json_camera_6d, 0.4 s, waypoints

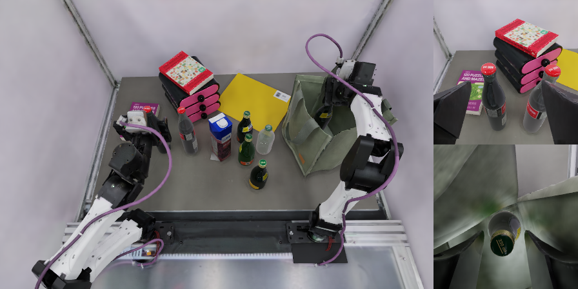R 445 -174 978, 1 -27 96, 100 -3 -2, 52. L -207 -78 781, 0 -90 44, 100 -1 -3, 85. Camera 959, -4 -49 -87
{"right": {"position": [0.445, -0.174, 0.978], "rotation": [-0.039, -0.963, -0.266, 0.999, -0.034, -0.022], "gripper": 0.052}, "left": {"position": [-0.207, -0.078, 0.781], "rotation": [-0.035, -0.436, -0.899, 0.999, -0.014, -0.032], "gripper": 0.085}}

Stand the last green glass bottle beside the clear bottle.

{"right": {"position": [0.445, -0.168, 0.992], "rotation": [-0.032, -0.970, -0.239, 0.999, -0.029, -0.014], "gripper": 0.052}, "left": {"position": [-0.207, -0.078, 0.781], "rotation": [-0.033, -0.436, -0.899, 0.999, -0.013, -0.030], "gripper": 0.086}}
